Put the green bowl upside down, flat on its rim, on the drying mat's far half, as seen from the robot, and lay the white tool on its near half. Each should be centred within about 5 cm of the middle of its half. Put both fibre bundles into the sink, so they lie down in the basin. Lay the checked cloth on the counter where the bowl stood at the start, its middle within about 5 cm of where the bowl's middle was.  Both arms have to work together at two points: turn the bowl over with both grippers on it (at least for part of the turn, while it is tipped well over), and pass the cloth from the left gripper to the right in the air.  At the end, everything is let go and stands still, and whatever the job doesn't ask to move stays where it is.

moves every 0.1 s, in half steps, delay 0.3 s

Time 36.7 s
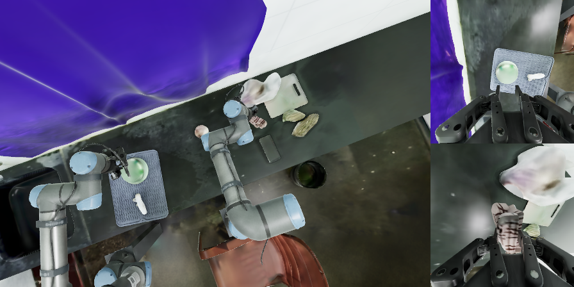C584 R555830321543590506567464565040 L391780256500600500536500407034

R485578483541500454490
R465562469538500457490
R457546462536500462490
R465522467525500473490
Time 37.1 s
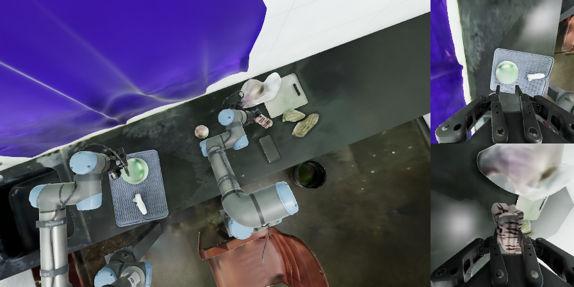C584 R562843322564575518557438554040 L391780256500600500536500407034

R478510479518500481490
R492500493507500492526
R495500496503500497526
R500500500500500500526
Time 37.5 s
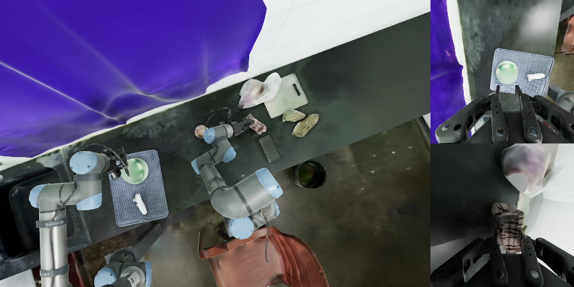C584 R556850317578553532541417539039 L391780256500600500536500407034

R500500500500500500521
R500500500500500500509
hold
hold
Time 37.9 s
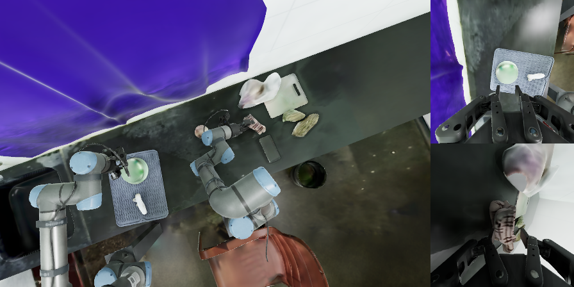C584 R555850316580551533539415537061 L391780256500600500536500407034

hold
hold
hold
hold
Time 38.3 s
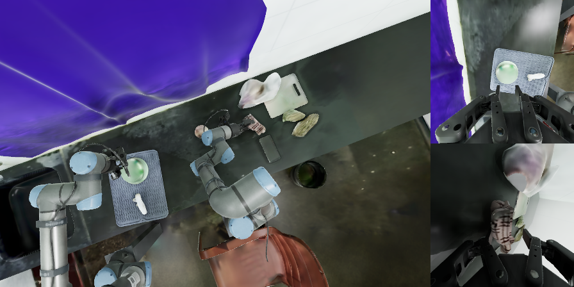C584 R555850316580551533539415536065 L391780256500600500536500407034

hold
hold
hold
hold
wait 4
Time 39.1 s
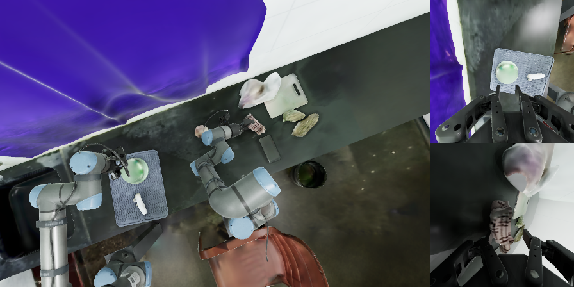C584 R555850316580551533539415536065 L391780256500600500536500407034

R487492495
R476484491
R453468484
R441460480
R443446480491500512500
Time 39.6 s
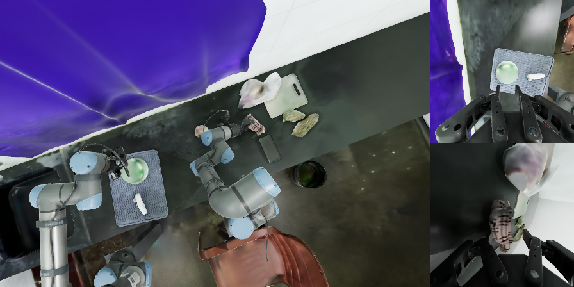C584 R554850315580551532539415537065 L391780256500600500536500407034

R457440483483500521500
R476426491470500533500
R486420492463500539500
R526430504461504528522
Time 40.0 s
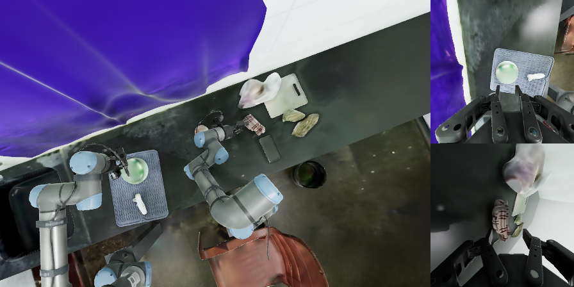C584 R545842311578555531542418540065 L391780256500600500536500407034

R560448510465504512522
R611474524466504500522
R635490528466502500510
R648504533461496517500
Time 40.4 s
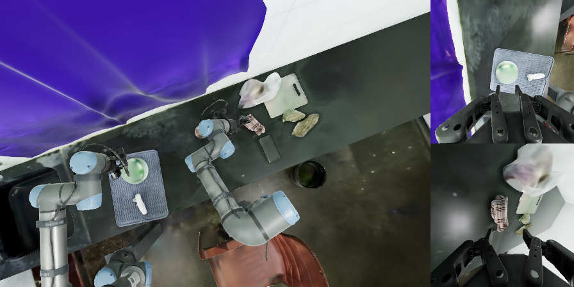C584 R545829311566574515556439555072 L391780256500600500536500407034

R640506531458492537500
R642508533462484554500
R643512534469480559500
R649520536483472560500
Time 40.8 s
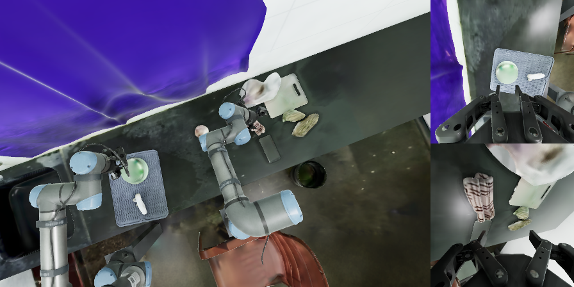C584 R569827316561579497559457568088 L391780256500600500536500407034

R649526536492468559500
R646544533505464553500
R642558531514464548500
R607582522514474535500
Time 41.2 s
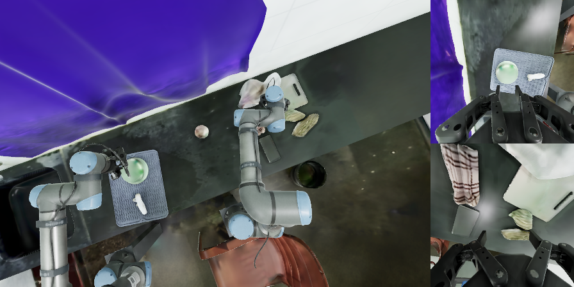C584 R596830322529595488557492582088 L391780256500600500536500407034

R575596516512482524500
R533584509505492510500
R516560504502496505500
R502528501
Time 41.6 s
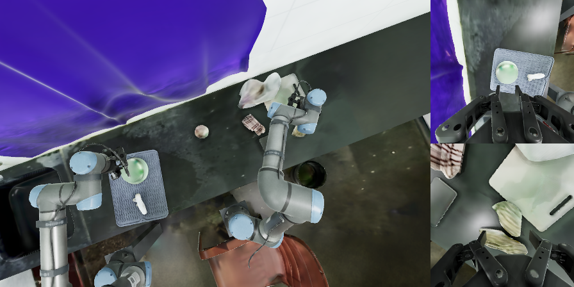C584 R619842327503600498540501592088 L391780256500600500536500407034

R501512498
hold
hold
hold
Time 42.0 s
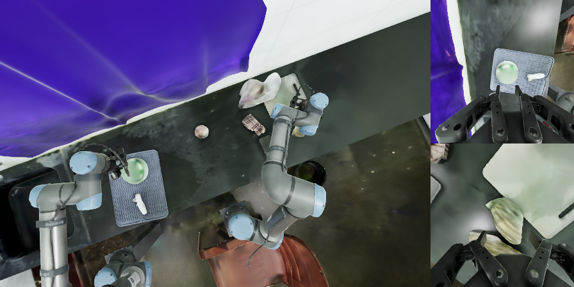C584 R622852328499600500538501593088 L391780256500600500536500407034

hold
R503512503
R507524505
R509542504
R509548504
R506544502
R502536501
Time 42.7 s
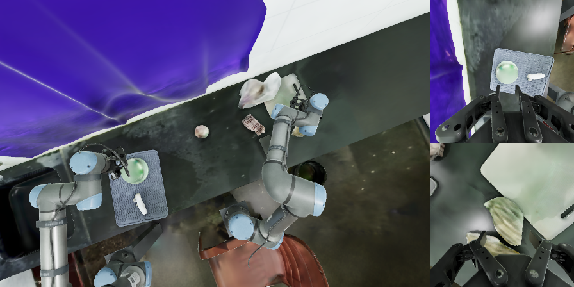C584 R623854329499600500538500593088 L391780256500600500536500407034

R501520498500500500460
R501512498500500500460
R500504500500500500460
R500504500500500500460
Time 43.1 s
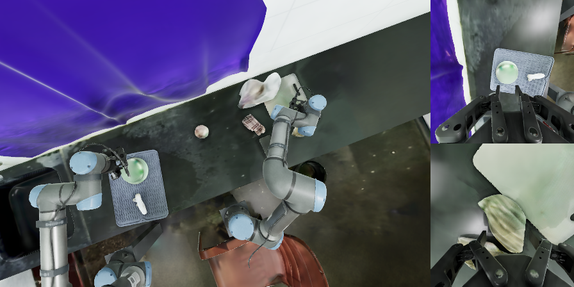C584 R624861329499600500538500593088 L391780256500600500536500407034

R500504500500500500460
R500502500500500500460
R498502499498500499460
hold
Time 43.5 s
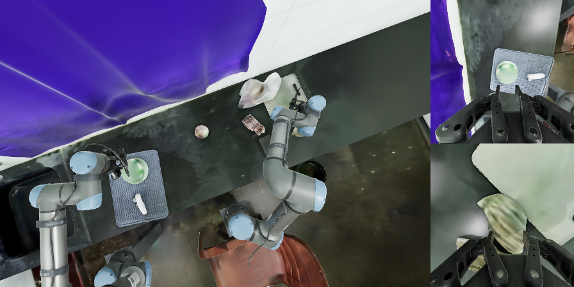C584 R624862329499600500538500593059 L391780256500600500536500407034

hold
hold
hold
R498486499
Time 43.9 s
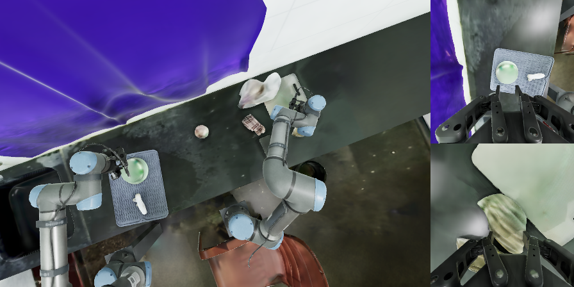C584 R624862329500600500538500593059 L391780256500600500536500407034

R494474498
R484432496
R480400497
R455374489504504501490
R434372481505506504490
R398398471506510507490
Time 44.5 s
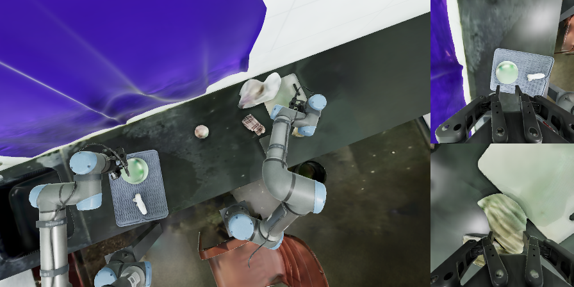C584 R622856328500600499538501593059 L391780256500600500536500407034

R378428466508512507490
R358464462510516508490
R356476462512516509490
R352486460509516510490
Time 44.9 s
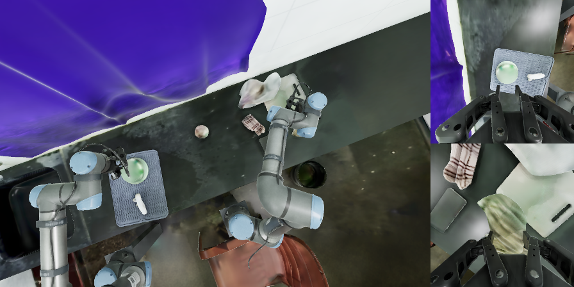C584 R608836324497600502542500591059 L391780256500600500536500407034

R353486458508516512490
R353486458508516514490
R356488457508516514490
R356486457506516513490
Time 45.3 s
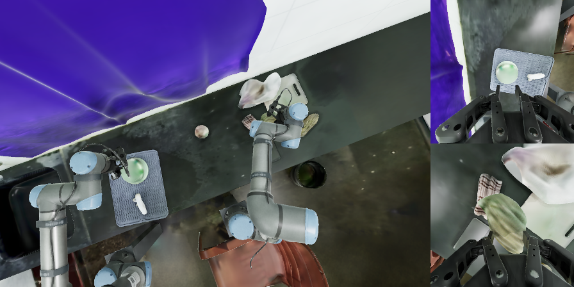C584 R582832317491599508551498586059 L391780256500600500536500407034

R355488455503516514490
R355486453502514516490
R356488451502514516490
R356486451500514517490 L500502500499496497539
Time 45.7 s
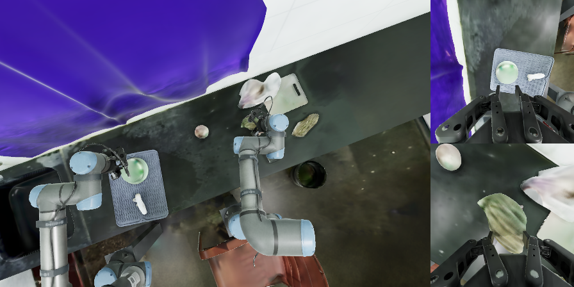C584 R555831309483598513560500580059 L391780256500600500536500407034

R357488449497514518490 L498504499497494497539
R357488447495512518490 L493510495492484493537
R358488445495512518490 L490514494489478489524
R356488445494512517490 L485518494487468484511
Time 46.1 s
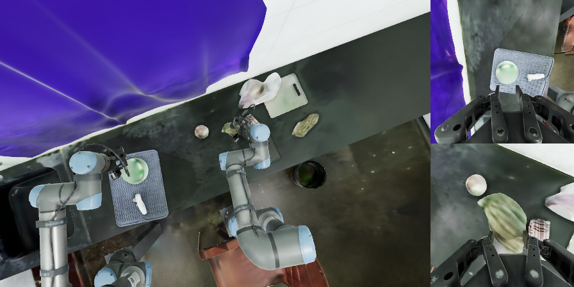C584 R531829301476596515566505575059 L391780256500600500536500407036

R359488443493512519490 L483522494484462481500
R360488442491510518490 L481524493483456478500
R360488440489510517490 L480526490481456478500
R358488439486510518490 L480526490481456478500
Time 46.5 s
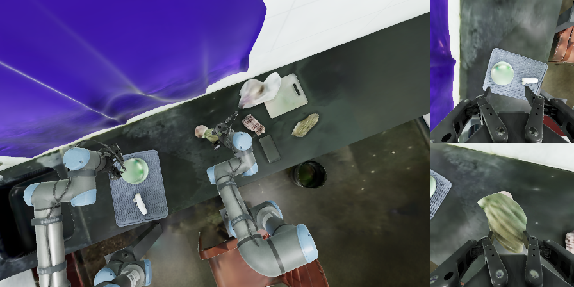C584 R501828289465593514571517568058 L389783255509599493550490414074

R359488437485510518490 L480530490478456479500
R362488436485508518490 L480528490480454479500
R363490434483508515490 L480528490481454478500
R363490432482508514490 L480528490481456478500
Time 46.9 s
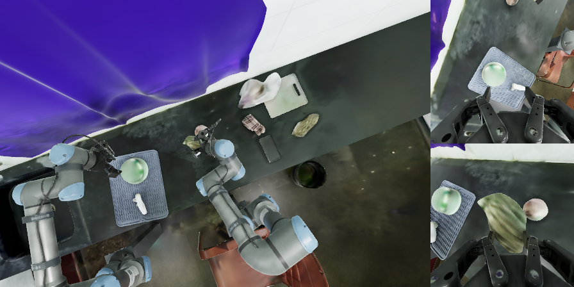C584 R475826278455589509573530561058 L385787253526596486570472434074

R363490432478508513490 L482526491479456477500
R363488432478506513490 L482528491479456477500
R363488432476504512490 L480526490481454478500
R364488430474504511490 L479526492481454478500
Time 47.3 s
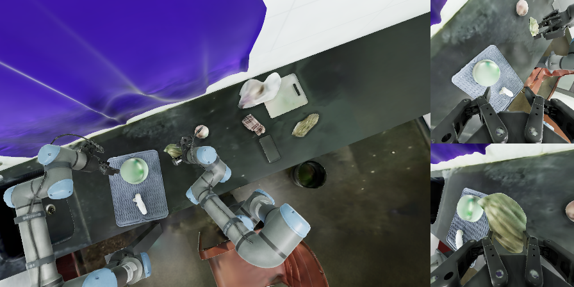C584 R450824266447585502572544553058 L382792251543589485580455460074

R365488428472504511490 L479524492480456479500
R365488427472504511490 L481524493480456479500
R365486427473504509490 L482524491480458479500
R378488434476504508490 L483520494486464482500
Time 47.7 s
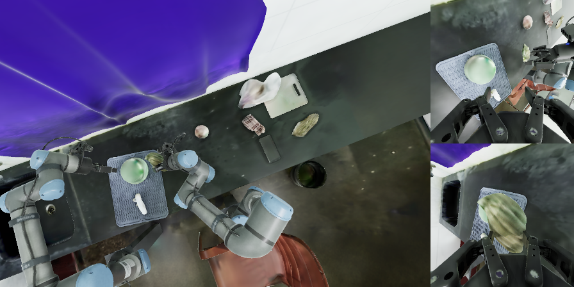C584 R424822253440580491570557543058 L378797250559580489579440491074

R390490440478502507490 L485516494489470485500
R424494458483502506490 L491510496493480491500
R449494472488500504490 L495506496494486493500
R479496488 L498502499497494497500
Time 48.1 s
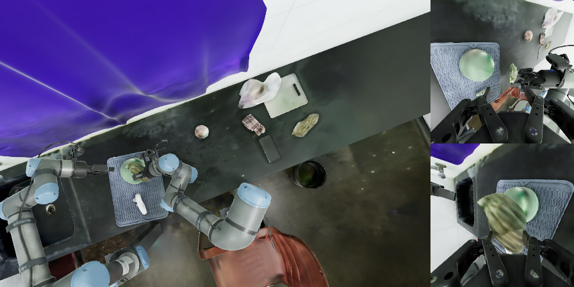C584 R401820240436574479567567531058 L375801249570571497570431517074

R491496496
hold
hold
L513514501
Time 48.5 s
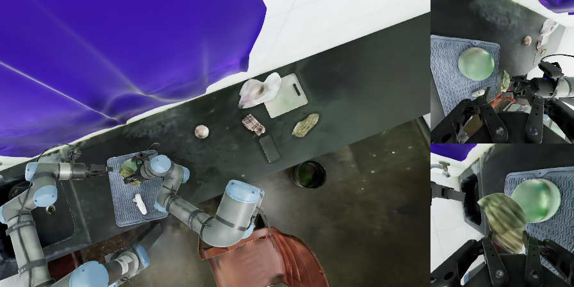C584 R392819236434571474566571526058 L374802248573568501566429525074

L524528499
L548556497
L562570496
L559562497
L544544498
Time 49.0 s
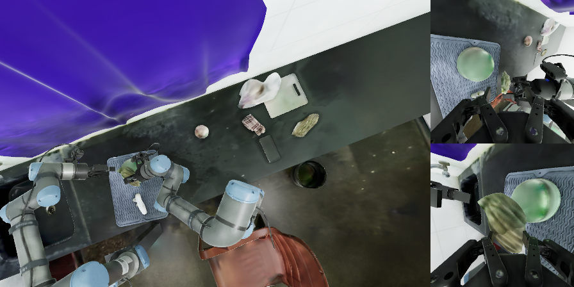C584 R392819236434571474566571526058 L376804248573568501566429526074

L522522500500500500460
L511510500500500500460
L502502501500500500460
L503502499500500500460
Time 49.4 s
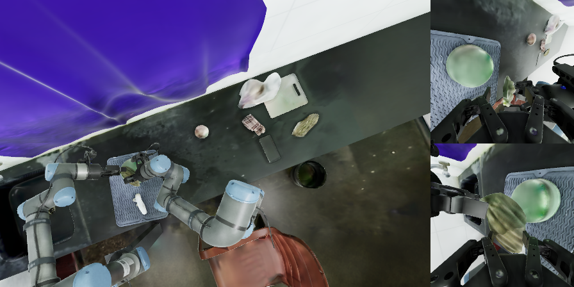C584 R392819236434571474566571526058 L386815248573568501566429525073

L501502498500500500461
L501502498500500500469
L499502497499502502480
L499502497499502502480
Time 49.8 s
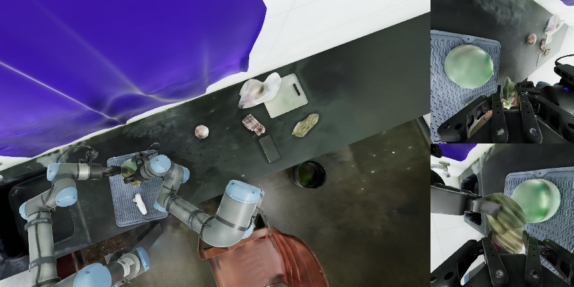C584 R392819236434571474566571526058 L386816248573568501566429525025

L499502497498502499480
L499504497
L499504497
L499504497
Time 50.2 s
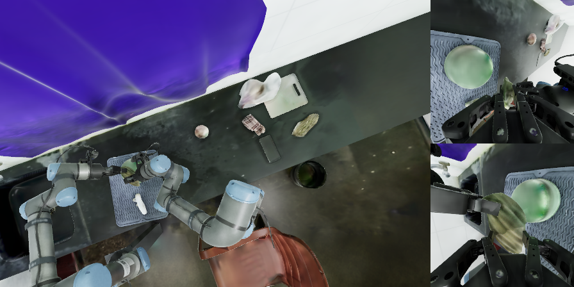C584 R392819236434571474566571526058 L386816248573568501566429525020

L499502497
L499502497
L499502497
R500500500500500500530 L499504497
R500500500500500500530 L501504498
R500500500500500500530 L501504498
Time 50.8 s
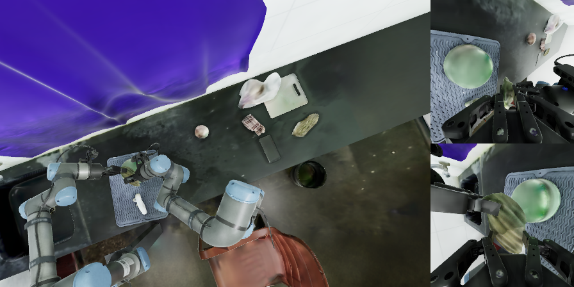C584 R392819236434571474566571526058 L386816248574568500565429525020

R500500500500500500524 L501502498
R501502498500500500512
hold
hold
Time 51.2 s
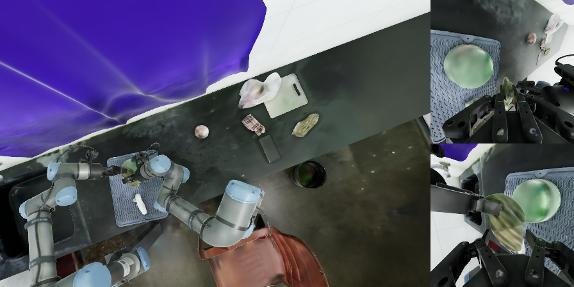C584 R392819236434570474566571526082 L386816248574568500566429525019

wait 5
R509490504
R519480507
R546452520
R565434527
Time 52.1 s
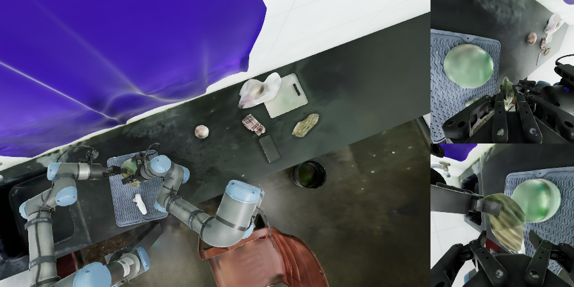C584 R392819236434570474566571526088 L386816248574568500566429525019

R597436548503508497500 L486502492499498502490
R615456564505516493500 L473504485
R630484580506522490500 L435510468499494504490
R629500582507524488500 L410516455499492504490
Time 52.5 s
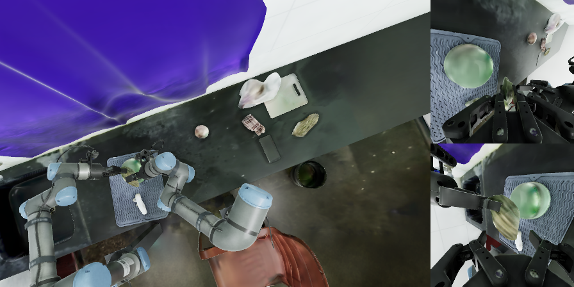C584 R401811239434571475566571525088 L386816248573568500566429525019

R630510585507526488500 L380520439498488506490
R631508583507526488500 L370522433498488506490
R632510581505526487500 L360524429498488506490
R632510579505524487500 L360524429498488506490
